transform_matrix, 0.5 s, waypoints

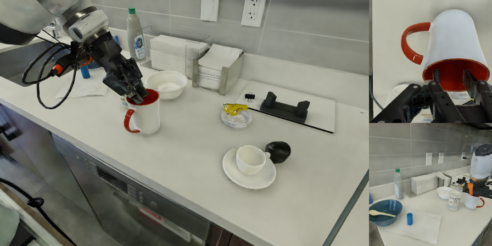R 403 -93 112, 13 -55 -82, 93 35 -8, 38. Camera 66 -431 398, 66 40 -63, 51 -86 0
matrix: -0.336 0.932 0.134 0.403 0.756 0.352 -0.552 -0.093 -0.562 -0.084 -0.823 0.112; gripper: 0.038

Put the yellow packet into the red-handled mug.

matrix: -0.499 0.834 0.236 0.456 0.762 0.552 -0.339 -0.155 -0.413 0.011 -0.911 0.140
